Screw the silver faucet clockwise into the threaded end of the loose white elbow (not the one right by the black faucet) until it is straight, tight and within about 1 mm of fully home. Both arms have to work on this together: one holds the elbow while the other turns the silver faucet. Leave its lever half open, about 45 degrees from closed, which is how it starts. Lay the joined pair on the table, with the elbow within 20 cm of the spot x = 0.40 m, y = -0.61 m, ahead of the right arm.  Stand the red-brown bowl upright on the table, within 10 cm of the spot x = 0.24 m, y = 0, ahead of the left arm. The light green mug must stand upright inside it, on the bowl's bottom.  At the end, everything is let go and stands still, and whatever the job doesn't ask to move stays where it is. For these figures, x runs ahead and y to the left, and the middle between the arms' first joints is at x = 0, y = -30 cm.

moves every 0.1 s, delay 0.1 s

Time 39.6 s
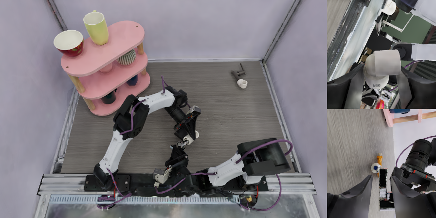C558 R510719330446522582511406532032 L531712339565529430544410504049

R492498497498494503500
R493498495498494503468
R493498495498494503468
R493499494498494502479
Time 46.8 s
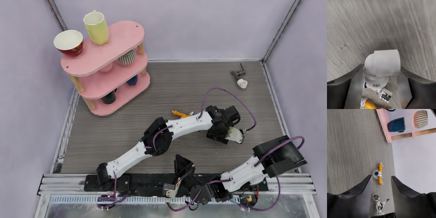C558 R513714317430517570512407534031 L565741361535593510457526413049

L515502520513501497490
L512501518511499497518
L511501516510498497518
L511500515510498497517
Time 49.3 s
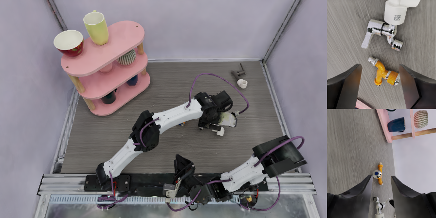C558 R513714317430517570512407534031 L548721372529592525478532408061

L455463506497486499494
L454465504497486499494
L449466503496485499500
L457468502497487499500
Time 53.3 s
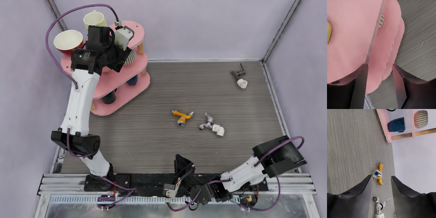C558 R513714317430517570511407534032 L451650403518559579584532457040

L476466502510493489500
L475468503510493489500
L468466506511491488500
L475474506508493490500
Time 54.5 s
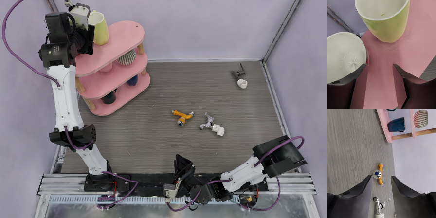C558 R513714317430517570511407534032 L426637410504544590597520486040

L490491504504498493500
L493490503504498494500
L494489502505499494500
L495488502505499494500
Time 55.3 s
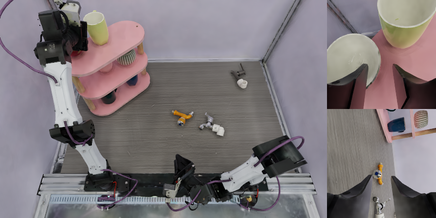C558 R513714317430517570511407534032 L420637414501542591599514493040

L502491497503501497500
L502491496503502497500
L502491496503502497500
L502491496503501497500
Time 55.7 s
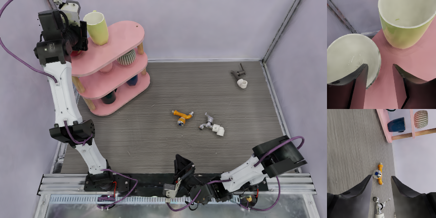C558 R513714317430517570511407534032 L420637414502542591599513492040

L502492496503501498500
L503492497
L502493497
L501495496
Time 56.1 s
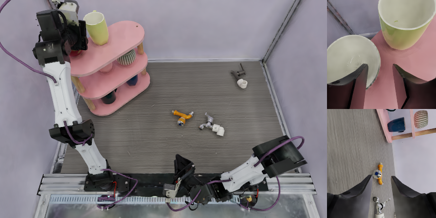C558 R513714317430517570511407534032 L420636414504540591599511491040

L500497497
L499499498
L499503500
L499506502
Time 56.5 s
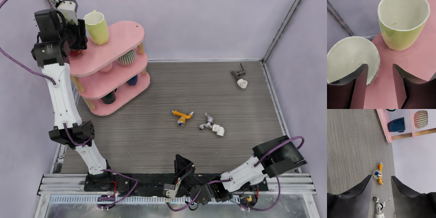C558 R513714317430517570511407534032 L421633413503538592599511492040

L499506502
L499506502
L499506502
L499506502
L499504501
L499502501
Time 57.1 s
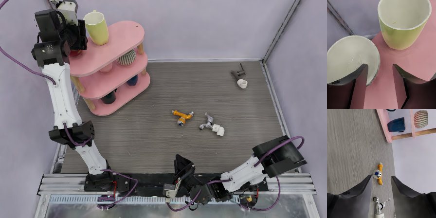C558 R513714317430517570511407534032 L421634413503539592599511492040

L499502501
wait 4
L498508507498501500500
L496514513496503500500
L496518517496504501500
L498517517497505501500
L502511510499505501500
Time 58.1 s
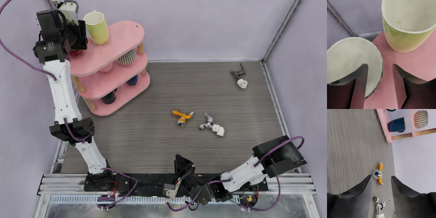C558 R513714317430517570511407534032 L418640418504543590599510490040

L504506507501504501500
L504505508501503501500
L503502508502503501500
L504495505504503501500
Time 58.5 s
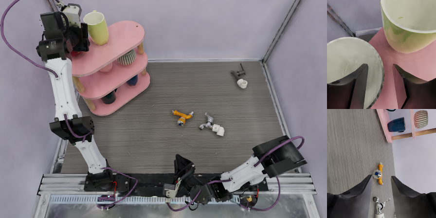C558 R513714317430517570511407534032 L419644420506545589599510489040

L504495504503503501500
L504496503502502501460
L505493501503502501461
L505493501503502501475
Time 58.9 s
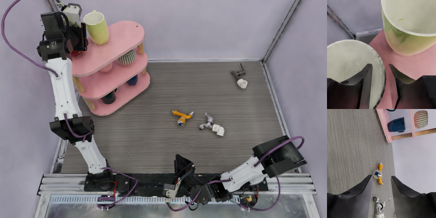C558 R513714317430517570511407534032 L418643421505543590599512489010

L506499499500502499491
L506500499500502499491
L505499499500502499491
L505500499
L504500499
L508491487500498500491
L513483475501495500491
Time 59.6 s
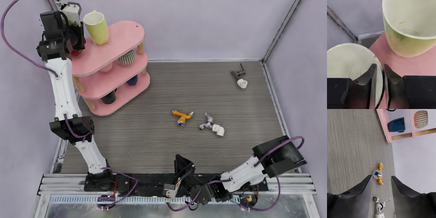C558 R513714317430517570511407534032 L418643421505543590599512488010

L517480462500491501491
L518478451500486502491
L513476447501483503492
L502477459503483504492
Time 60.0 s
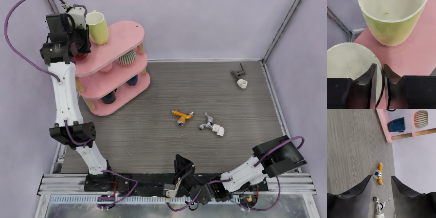C558 R513714317430517570511407534032 L428641410504547588599509491009

L496481461503481505492
L494487461502480506492
L496493456501479506492
L495490462502482506492
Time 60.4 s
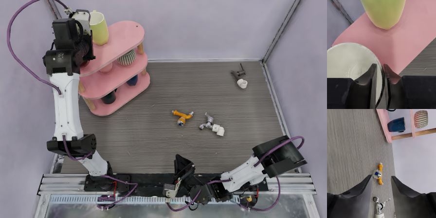C558 R513714317430517570511407534032 L432640399494549587599512501009

L491490461504482506492
L488494460505481507492
L491502456503480507492
L491496466505482506492
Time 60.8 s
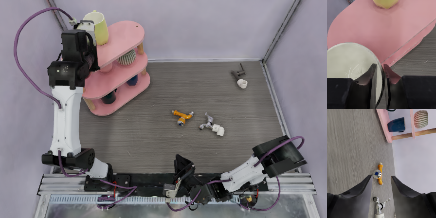C558 R513714317430517570511407534032 L435643386485551585598515509009

L490499471506483506492
L488509474505482507492
L492521472504483507492
L498521480506486507492
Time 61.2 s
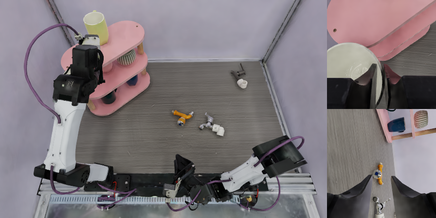C558 R513714317430517570511407534032 L438650376477552582597520515009

L498519489509487506492
L498519497510487505492
L495509502510488504492
L498509506510490503492
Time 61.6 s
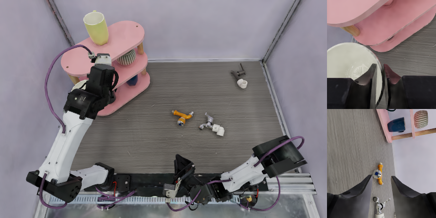C558 R513714317430517570511407534032 L442663371474553581596523516009

L500511509510491503492
L504519509510492503492
L501512508509493503492
L502511510509493502492
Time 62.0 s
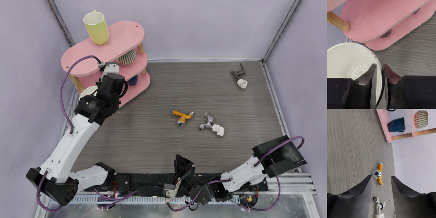C558 R513714317430517570511407534032 L446674372474553580596524516009

L503511512510494502492
L506518512510495502492
L504513510509495502492
L504512511509495501492
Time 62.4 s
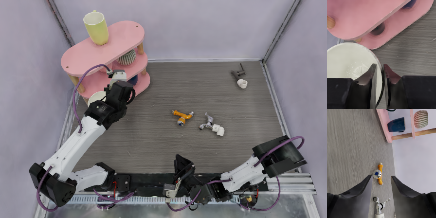C558 R513714317430517570511407534032 L450685373476554581596524513009

L505511513510495501492
L507520514509496501492
L504514512508495502492
L505515513508495501492
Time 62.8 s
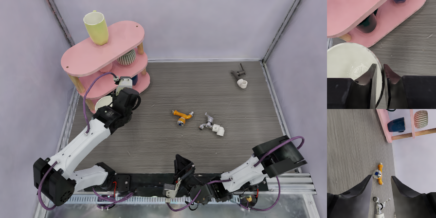C558 R513714317430517570511407534032 L454695374479554581597522511009

L507516514509496501492
L508524513508497501492
L505518512508496501492
L505517513508497500492
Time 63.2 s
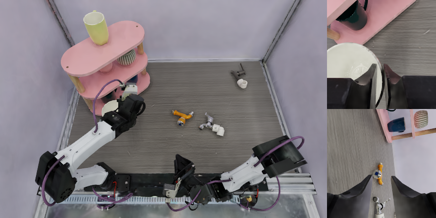C558 R513714317430517570511407534032 L458706375481555582597522508009

L507517513509497499492
L509525512509498499492
L508519511508498499492
L507520511509498499492
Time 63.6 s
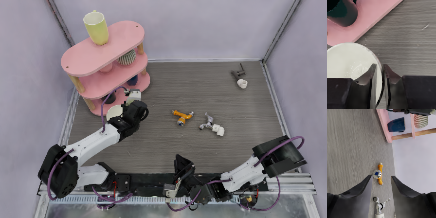C558 R513714317430517570511407534032 L460717375483555582598521506009

L507515512510498497492
L507518511510499497492
L506514510508498498492
L505507511509498498492
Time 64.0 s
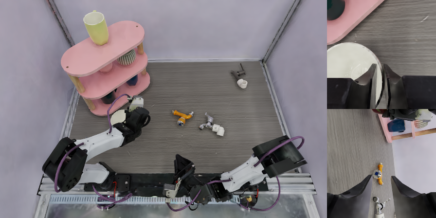C558 R513714317430517570511407534032 L462727375486554583598519504009

L505502512510497498492
L502502511509497499492
L500501509508497500492
L499499509507497500492
